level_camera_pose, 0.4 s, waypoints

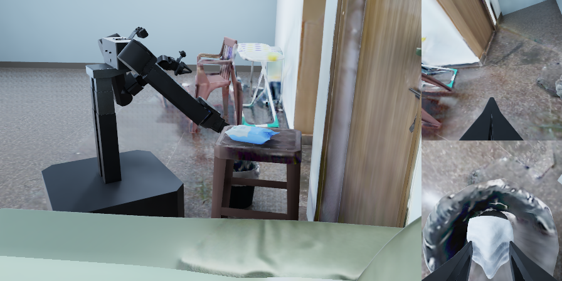R 151 796 2003, 42 86 28, 56 0 -83, 43. L -124 405 2313, 87 38 31, 15 39 -91, 0. Base. Camera 1105, 0 34 94, 100 0 0
R538699751542586528556500417043 L469601828587538531515539409000 B500500500

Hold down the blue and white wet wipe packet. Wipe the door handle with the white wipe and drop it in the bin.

R537700751541587528556500417000 L469601828587538531516539409000
